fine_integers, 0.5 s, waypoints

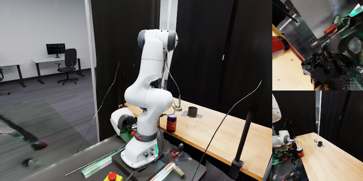R 193 191 -5, -5 -8 -100, -84 54 0, 18. Camera -542 -565 696, 60 73 -34, 77 -63 0
19340,19093,-451,14633,-26828,751,1802

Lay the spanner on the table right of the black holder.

20758,19424,16204,14460,-26678,742,0
